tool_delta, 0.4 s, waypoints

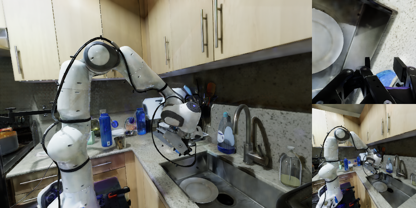R 103 382 846, -17 83 54, -63 -51 59, 38. Camera 632, -1 11 99, 100 6 0

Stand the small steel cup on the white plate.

R525650569523508469499
